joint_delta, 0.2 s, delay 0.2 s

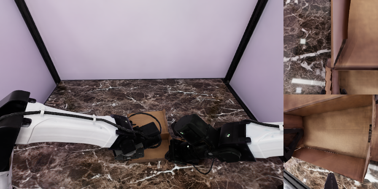R joints 65 83 43 -15 -1 61, 169 -86 68, 26 52 -81, 7 -85 -52, 0. L joints -68 118 81 -46 -25 -72, 216 56 25, 42 6 -91, 10 -100 -2, 16. Camera -87 1 580, 76 0 -65, 0 -100 -1

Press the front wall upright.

R514497461524520521500 L500500500500500500501
